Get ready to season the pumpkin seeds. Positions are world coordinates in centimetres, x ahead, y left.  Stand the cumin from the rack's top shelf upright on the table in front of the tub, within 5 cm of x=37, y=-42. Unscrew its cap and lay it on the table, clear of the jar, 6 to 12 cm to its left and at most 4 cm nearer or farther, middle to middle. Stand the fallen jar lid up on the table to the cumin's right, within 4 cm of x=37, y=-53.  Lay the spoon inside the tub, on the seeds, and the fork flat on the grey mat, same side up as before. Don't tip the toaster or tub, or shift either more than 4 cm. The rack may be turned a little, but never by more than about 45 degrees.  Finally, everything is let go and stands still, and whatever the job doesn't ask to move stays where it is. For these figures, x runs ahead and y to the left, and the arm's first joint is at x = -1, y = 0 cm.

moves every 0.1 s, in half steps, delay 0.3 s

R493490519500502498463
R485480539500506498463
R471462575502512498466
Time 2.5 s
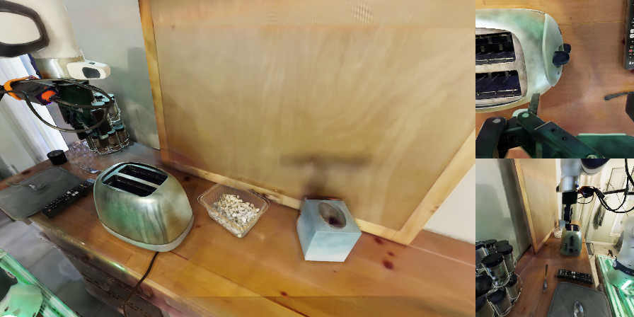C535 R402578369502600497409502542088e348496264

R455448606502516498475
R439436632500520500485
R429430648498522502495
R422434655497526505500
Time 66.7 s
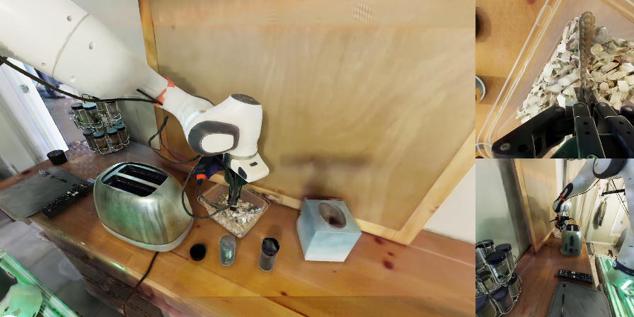C535 R501624358496600499516502599006e403506319

hold
hold
hold
R498498498500500500514
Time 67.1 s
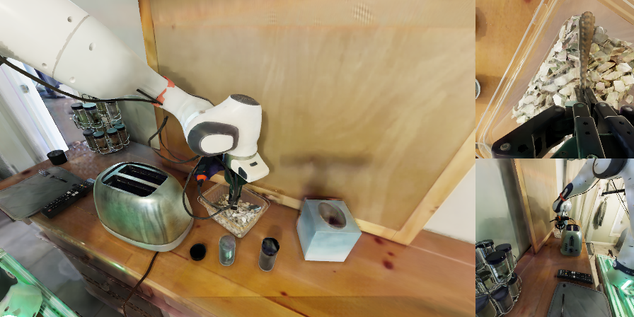C535 R501624359497600500514500599006e403506319

R498498498500500500512
R498498498500500500511
hold
hold
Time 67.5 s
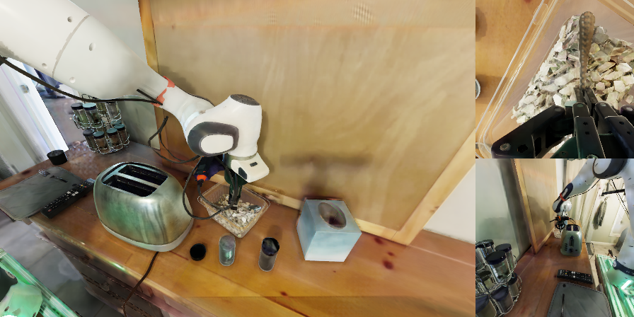C535 R501624359497600500514500599006e403506319

hold
hold
hold
hold
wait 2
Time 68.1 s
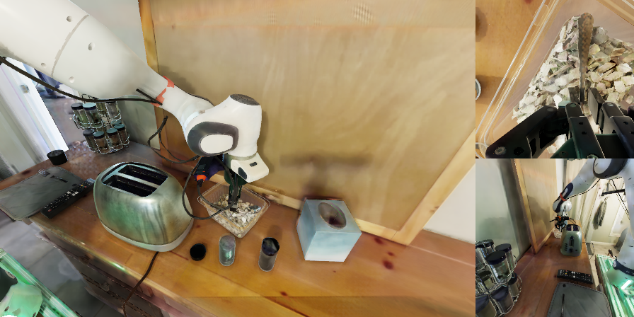C535 R501624359497600500514500599018e403506319

hold
R507476503502500498500
R511454506
R511422504501500496500
R508398503501500496500
R494382489500502498540
R484374474496502501540
R470370458496502501540
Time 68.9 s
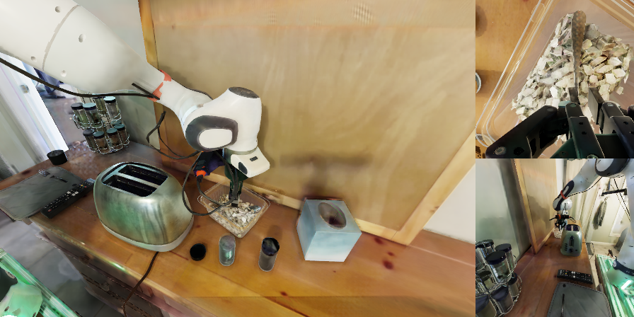C535 R502618360499600503514497599018e401504317

R460368449494504501540
R458388448492504501532
R456410448492504501523
R462450459490504503514
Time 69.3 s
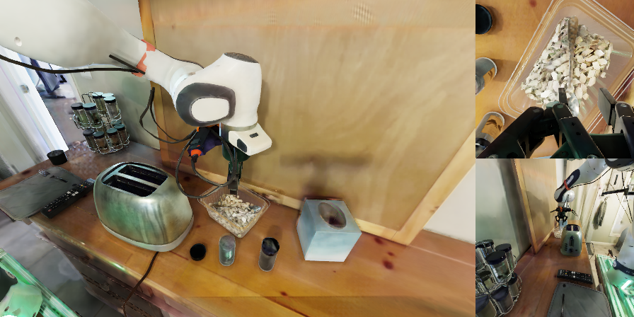C535 R501600357500600505513495599043e394499311

R471482470488504504505
R481500481488506504500
R490508487490506503500
R493506493490506503500
